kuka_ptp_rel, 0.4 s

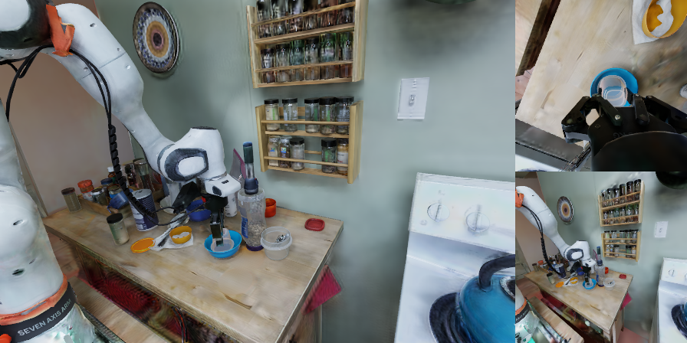R joints -9 4 -6 -150 2 154 36, 414 -117 54, -1 0 -100, 81 59 -1, 55. Camera -70 -618 519, 77 54 -35, 54 -83 -9

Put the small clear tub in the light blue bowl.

PTP_REL {A1 0.10, A2 0.01, A3 -0.03, A4 -0.14, A5 -0.34, A6 0.34, A7 0.55}
GRIP(77.4)
